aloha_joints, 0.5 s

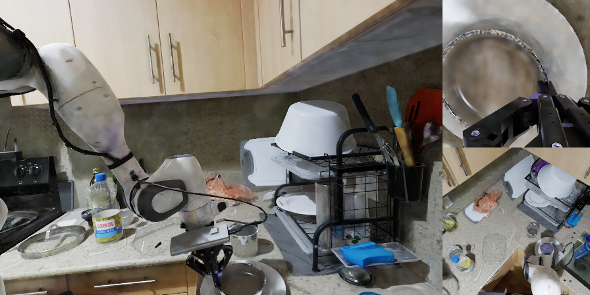R joints -20 6 -4 -148 -16 164 -55, 451 -197 38, 13 -14 -98, -70 69 -19, 3. Camera 88 -642 457, 68 73 -12, 72 -69 -8
[-0.344, 0.101, -0.075, -2.576, -0.273, 2.861, -0.963, 0.03]

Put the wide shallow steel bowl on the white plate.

[-0.343, 0.129, -0.079, -2.559, -0.293, 2.868, -0.946, 0.23]
